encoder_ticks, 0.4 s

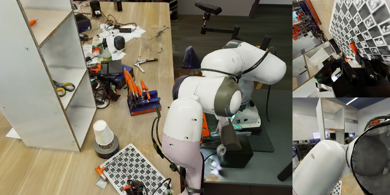R joints 43 72 22 -78 -76 87 91, 462 368 53, 51 -75 -43, 15 57 -81, 36. Camera 356 726 943, 7 -71 -70, -100 -9 0
2539,2862,2299,1166,1183,3036,3078,36

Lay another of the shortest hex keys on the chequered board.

2537,2859,2301,1160,1185,3038,3080,36
